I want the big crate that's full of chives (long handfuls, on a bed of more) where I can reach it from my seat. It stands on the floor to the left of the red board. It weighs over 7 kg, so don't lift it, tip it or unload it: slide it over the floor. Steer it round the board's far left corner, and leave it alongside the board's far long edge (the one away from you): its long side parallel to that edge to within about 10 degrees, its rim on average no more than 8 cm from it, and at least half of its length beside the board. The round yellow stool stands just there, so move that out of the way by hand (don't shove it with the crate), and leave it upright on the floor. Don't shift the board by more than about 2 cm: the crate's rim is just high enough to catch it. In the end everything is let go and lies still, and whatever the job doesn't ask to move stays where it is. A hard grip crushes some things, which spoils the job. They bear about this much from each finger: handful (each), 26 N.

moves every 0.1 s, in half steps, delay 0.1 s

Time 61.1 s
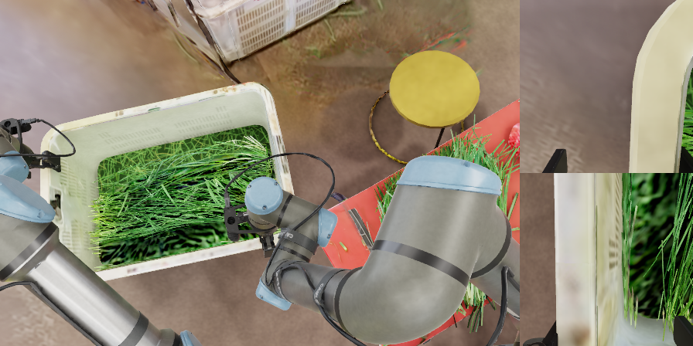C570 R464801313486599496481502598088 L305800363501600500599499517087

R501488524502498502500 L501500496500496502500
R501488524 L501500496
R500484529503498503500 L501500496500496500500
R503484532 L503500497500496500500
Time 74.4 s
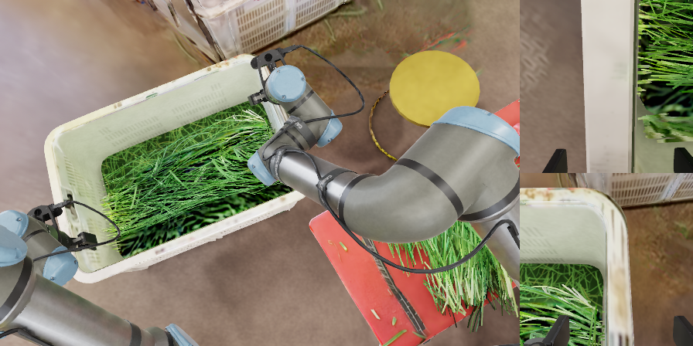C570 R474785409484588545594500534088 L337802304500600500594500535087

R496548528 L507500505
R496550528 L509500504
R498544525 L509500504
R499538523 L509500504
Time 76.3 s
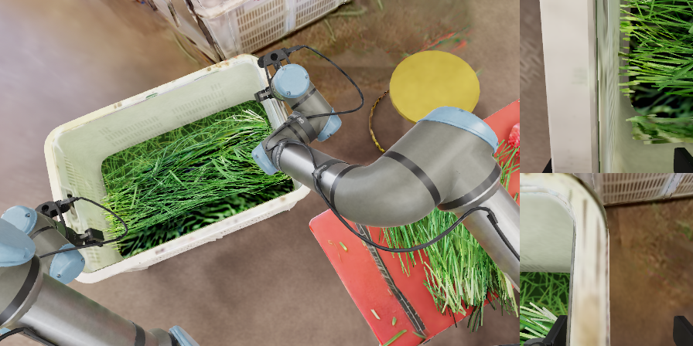C570 R476801420484588545594500534088 L342802306500600500594500535087

R507496503 L508498500
R507492503 L508496500
R507490505 L508496500
R510488506 L513496501
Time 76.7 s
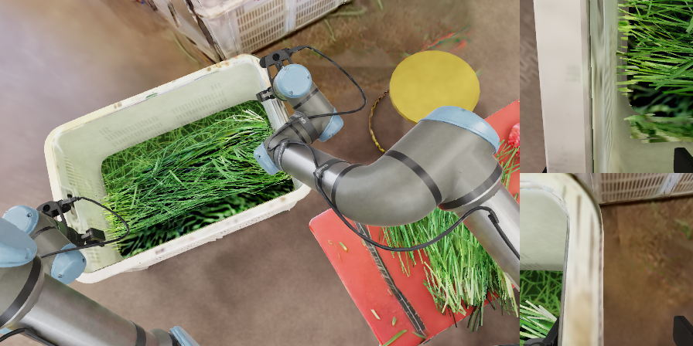C570 R477802420484588544594500534088 L343801306500600500594500535087

R512490508 L515496503
R514490507 L515494505
R516490509 L518496506
R517488511 L520498506
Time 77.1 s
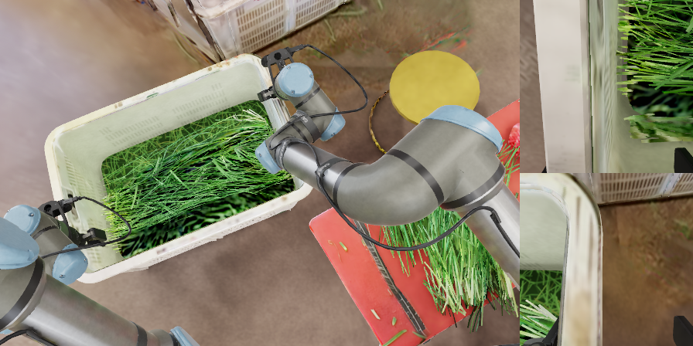C570 R478801420483588544594500535088 L344801306499600499594501535088

R517488512 L520500506
R517488512 L520498506
R519490512502500500500 L524498507
R524484515 L530496507
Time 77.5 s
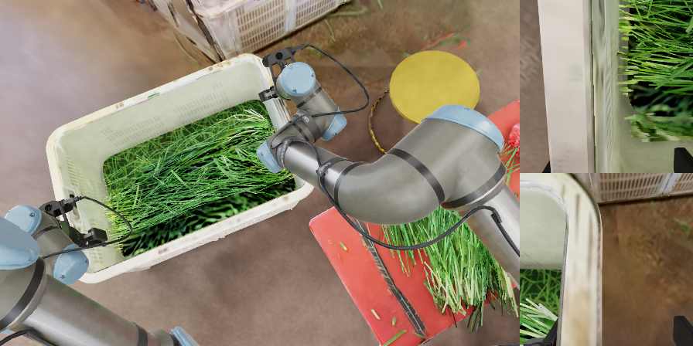C570 R478803420483589543594501535088 L346800305499600499593502535088

R530472522 L523498509
R537470526 L529496510
R500500500500500500500 L500500500500500500500
R500500500 L500500500
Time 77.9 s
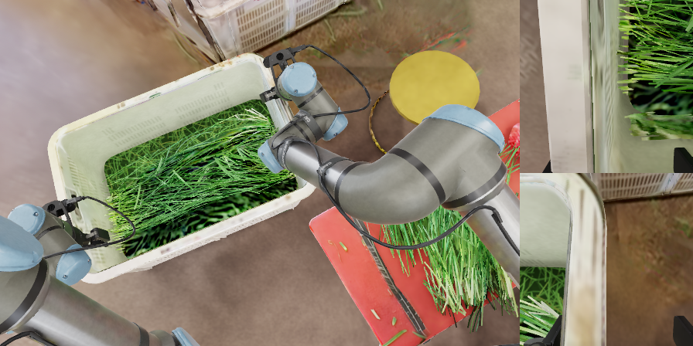C570 R479803420483589543593501536088 L346800305499600499593502536087

R503496503 L496502501
R504498501
R502496502
R502496502
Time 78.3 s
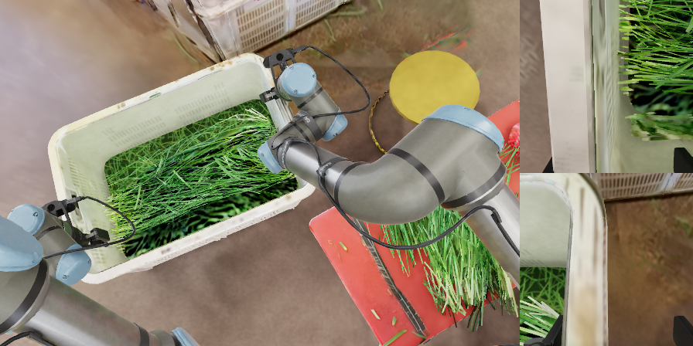C570 R479803420483589543593501535088 L346800305499600499593502536087

R502496502
R502496502
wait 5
R498496500 L498506500
R498492500 L495514497
R500494500 L497512497
L500506498
R504500499 L504500499
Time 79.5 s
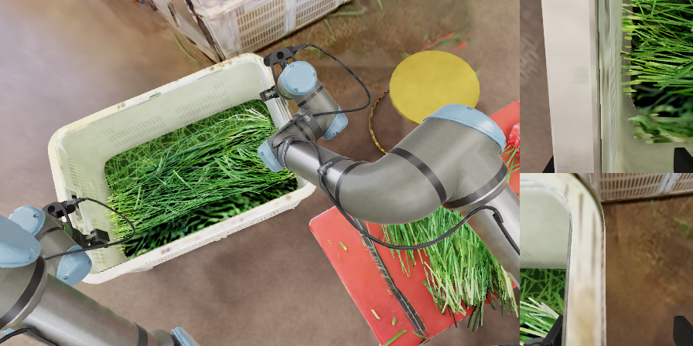C570 R479801420483589543594501535088 L345802305499600499593502536087

R504500501 L506500501
R507498503 L508498500
R507498503 L510498500
R509496502 L510496500
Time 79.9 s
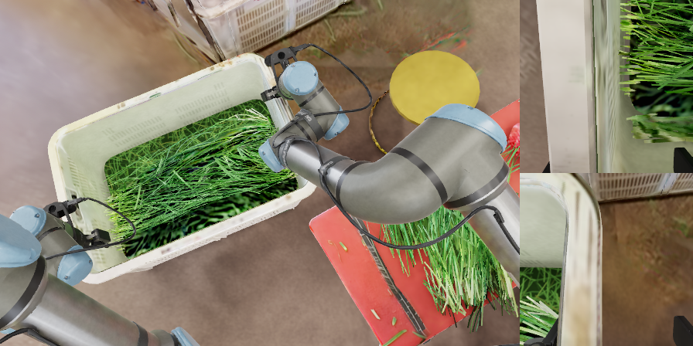C570 R480801420483589543593501536088 L346802305499600499593502536087

R511494504 L511494502
R514492507 L511494504
R519490510502500500500 L515494503
R521490510 L519492504
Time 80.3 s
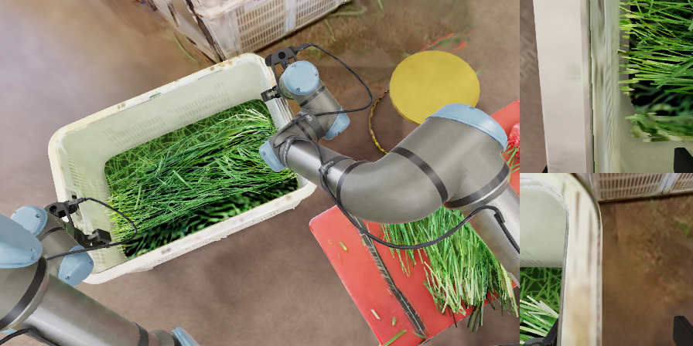C570 R480801420482589543593501536088 L346802305498600499593502536087

R520494514 L524490505
R528490516 L522492507
R526490515 L528490506
R527486518 L520496506
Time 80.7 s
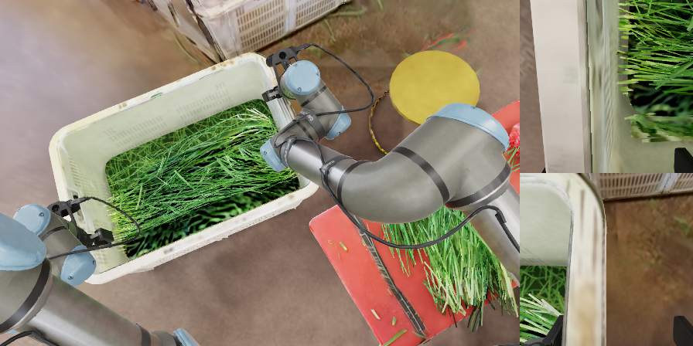C570 R481801419482589542593501537088 L348801305498600498593502536088

R531486518 L526494506
R532482522 L522494505
R533482519 L531490509
R500500500500500500500 L500500500
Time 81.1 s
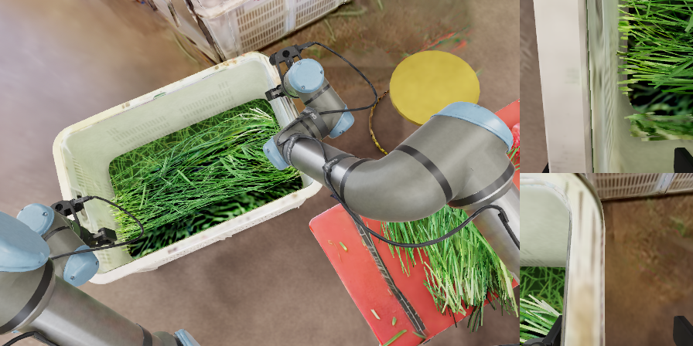C570 R483801420482589542593501537088 L351800305498600498593502536088

R500500500 L500500500
R486506493 L490504492
R488504492 L492502492
R490504494 L495502495
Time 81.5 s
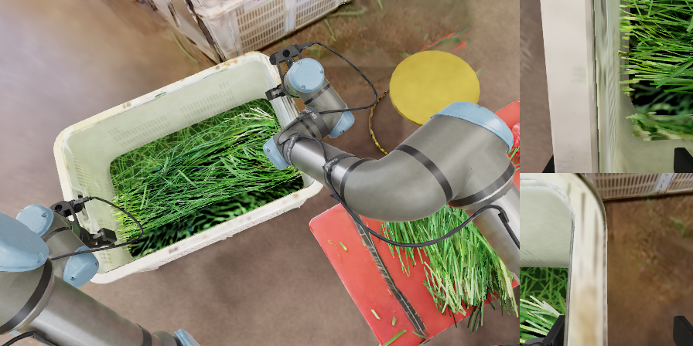C570 R483801420483589543593501537088 L350801305499600499593502536087

R498504498
R498504498
R500504498
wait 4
R500500500489500496500 L500500502
R500502498477502491500 L500502502
R500500500468502487500 L500504502
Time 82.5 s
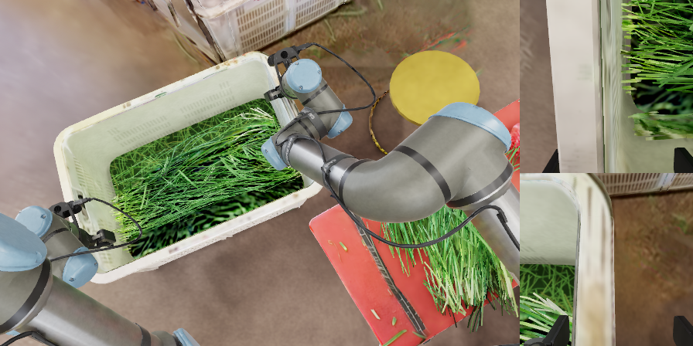C570 R482802419484591539593501537088 L350801304499600499593502536087

R504500499468502487500 L498504502500498498500
R504500499468500487500 L498504502
R504500499468500487500 L500504502502498498500
R506500501480500492500
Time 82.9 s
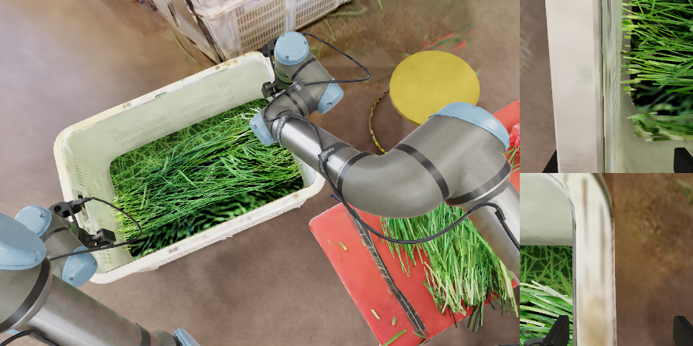C570 R482802419492598520593500536088 L350801305500600499593501536087

R509500502491500498500 L502500502
R511500502
R508494506 L504500501
R507494505 L504500501
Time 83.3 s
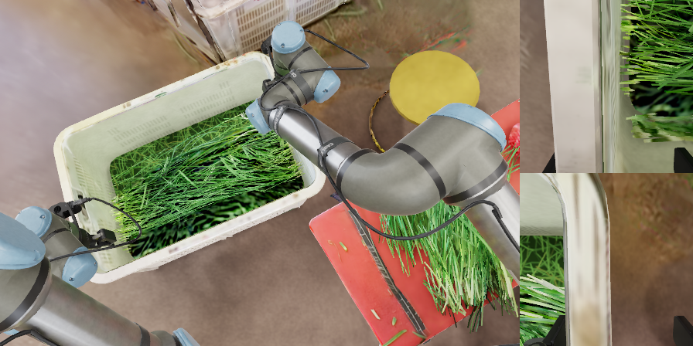C570 R484803419495599513593500536088 L350802305500600499593500537087

R507494505 L507500503
R507492505 L505498503
R507490505 L507498503
R508488506 L507496503
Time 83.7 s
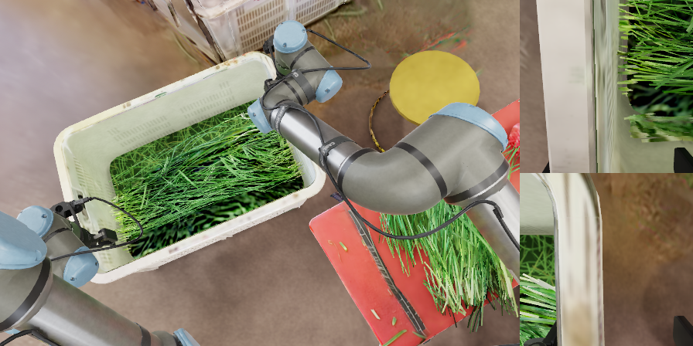C570 R485803419495599513593500536088 L351802305500600499593500537087

R508488506 L509494504
R510488508 L509494504
R512486509 L512494506
R515486511 L514490507
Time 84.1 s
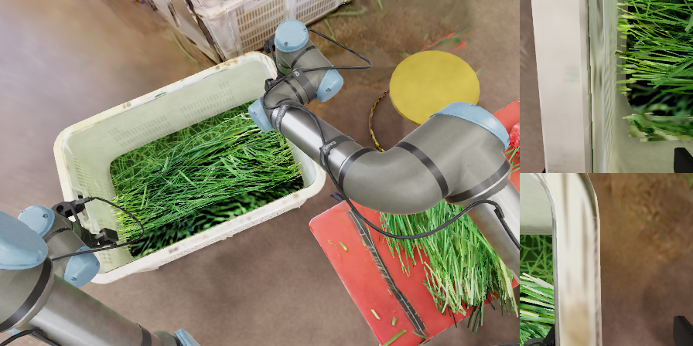C570 R485802419494599513593501536088 L352801305500600499593501537088

R517486511 L514494509
R519486512 L519492510
R520482514 L521494512
R500500500500500500500 L500500500
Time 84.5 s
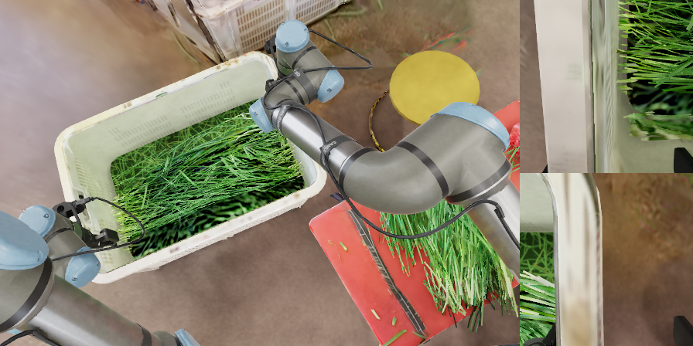C570 R486803419494599512593501537088 L352801305499600498593501537088

R500500500 L500500500500500500500
R496506499 L497500497
R496504499 L499496494
L495500497
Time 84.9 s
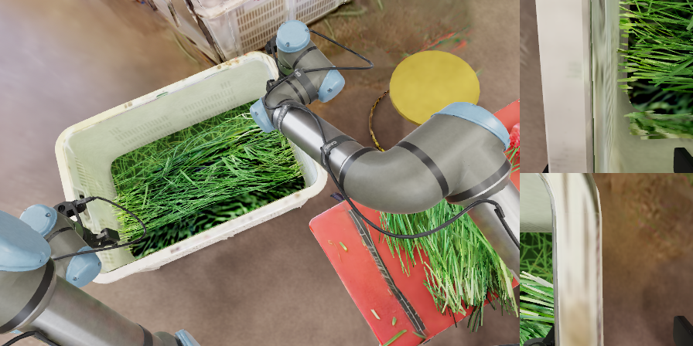C570 R486804419494599512593501537088 L352801304499600498593502537087

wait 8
R502498502 L500500502
R504498501 L502500502
R507498503 L505498503
R509498502 L506498501
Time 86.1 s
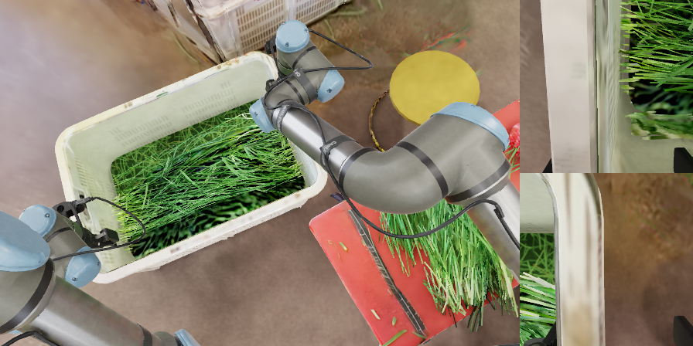C570 R486804419494599512593501537088 L352801305499600498593502537087

R509494504 L507496503
R509494502 L507496503
R510490506 L509494502
R510490508 L509494504
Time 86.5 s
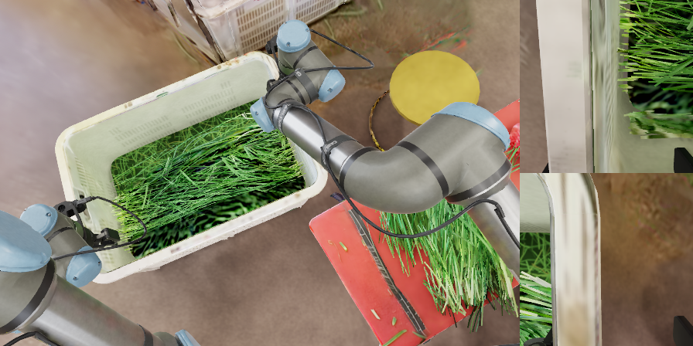C570 R486804419494599512593501537088 L353801304499600498593502537088

R510490510 L512494506
R512490509 L510496506
R513490511 L512496508
R514492509 L512496508
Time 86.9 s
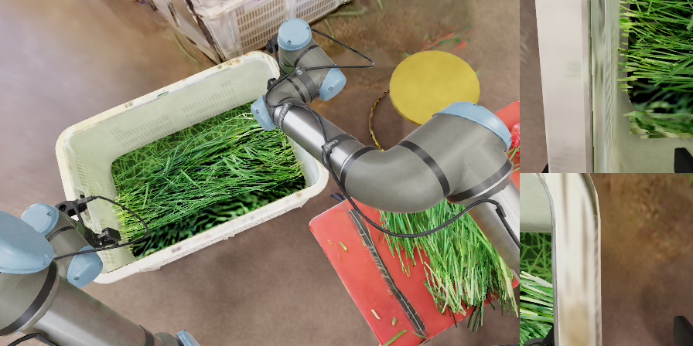C570 R487803419494599512593501537088 L354800304499600497593502538088

R517490511 L514496509
R516492509 L512496509
R519490512 L519494510
R522484514 L521494512
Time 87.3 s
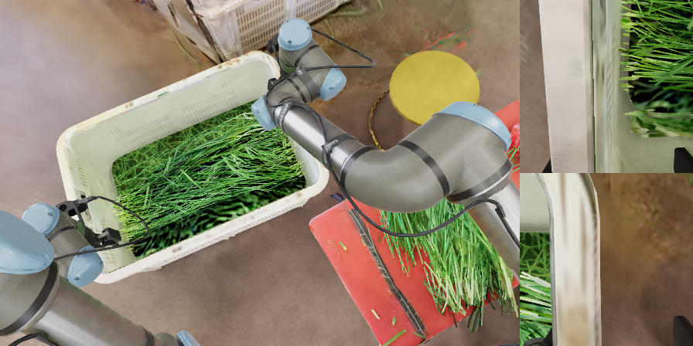C570 R487804419494599511593501537088 L354800304498600497593503538087

R527478518 L524492513
R528478516 L524492515
R529476518 L526490515
R528474516 L526490517
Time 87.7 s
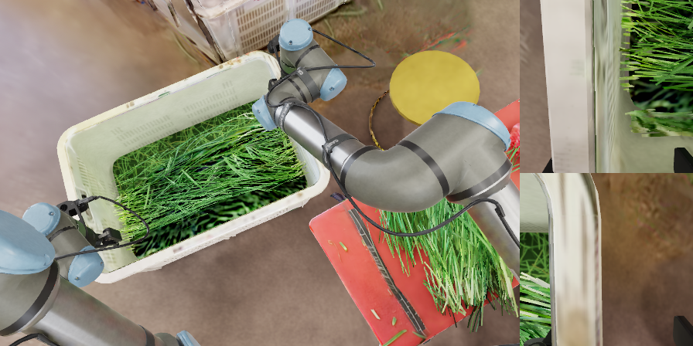C570 R488804419494599511593501538088 L354800304498600497593503537087

R527474518 L528490516
R500500500500500500500 L500500500500500500500
R500500500 L500500500
R502494502 L488506494
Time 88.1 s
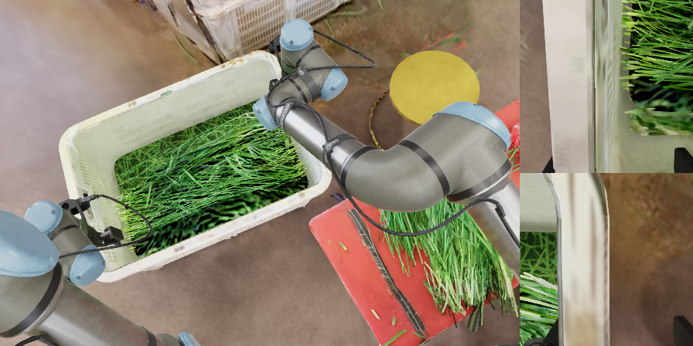C570 R488805419494599511593502537088 L355799305498600497592504538088

R504496499 L485508489
R502494502 L487504489
R502494502 L496502493
R500494502
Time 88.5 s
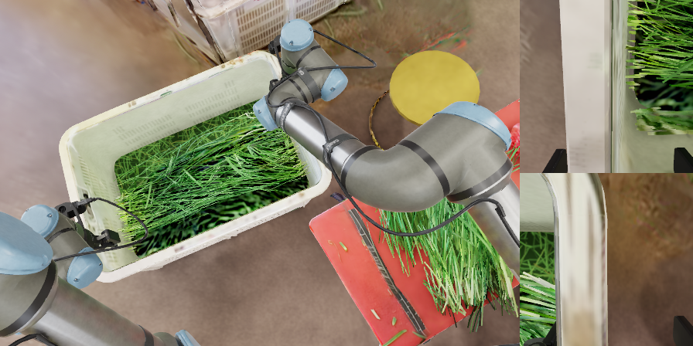C570 R488805419494599511593502537088 L353800303498600497593503538087

R500494502
R500496502
hold
hold
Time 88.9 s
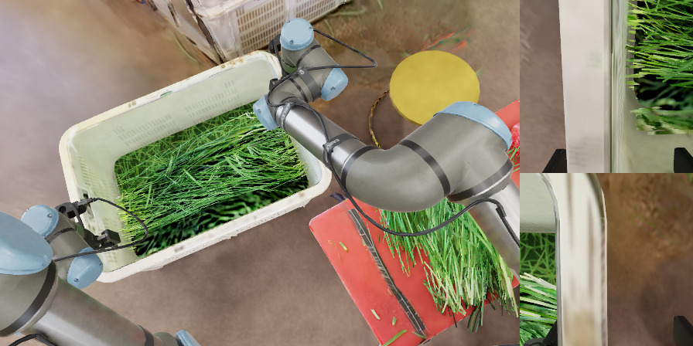C570 R488804419494599511593502537088 L354800303498600497593503538087

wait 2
R498500498
R496500499 L502500502
R493500497 L503500503
R493500497 L505500503
R496500499 L507500503
R500498500 L507498503
R502496502 L507498503
R504498501 L507496503
